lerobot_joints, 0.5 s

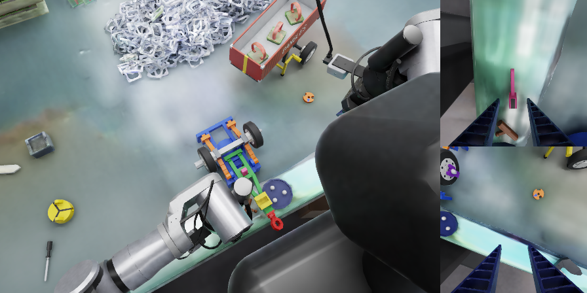R joints -79 -103 89 -136 -78 52 -57, 285 -298 175, 24 11 -97, 42 -91 0, 42. L joints -39 40 -67 -122 40 90 -93, 203 82 17, 2 0 -100, 99 16 2, 43. Camera 92 151 918, 31 -17 -94, -48 -88 0
{"right_j1.pos": -79.2, "right_j2.pos": -102.6, "right_j3.pos": 89.4, "right_j4.pos": -135.7, "right_j5.pos": -77.9, "right_j6.pos": 51.6, "right_j7.pos": -56.9, "right_grip.pos": 41, "left_j1.pos": -39.1, "left_j2.pos": 39.6, "left_j3.pos": -66.8, "left_j4.pos": -122.4, "left_j5.pos": 39.7, "left_j6.pos": 89.8, "left_j7.pos": -93.0, "left_grip.pos": 42}

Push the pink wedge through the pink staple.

{"right_j1.pos": -79.2, "right_j2.pos": -102.6, "right_j3.pos": 89.4, "right_j4.pos": -135.7, "right_j5.pos": -77.9, "right_j6.pos": 51.6, "right_j7.pos": -56.9, "right_grip.pos": 40, "left_j1.pos": -39.0, "left_j2.pos": 39.8, "left_j3.pos": -67.4, "left_j4.pos": -122.4, "left_j5.pos": 38.9, "left_j6.pos": 89.5, "left_j7.pos": -93.3, "left_grip.pos": 0}
